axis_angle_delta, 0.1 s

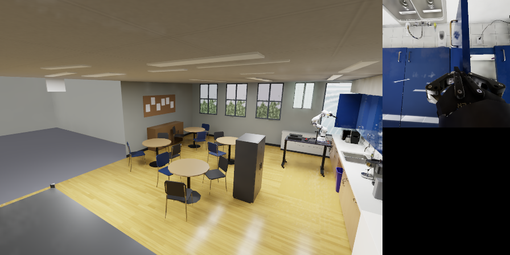R 192 -455 808, 89 -7 -44, 6 100 -3, 0. Camera -350 -6208 1535, -54 82 -21, 83 55 0

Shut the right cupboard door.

position: 0.6 4.9 -0.1; rotation: 0.63 -0.50 0.60 2.6; gripper: 0.0
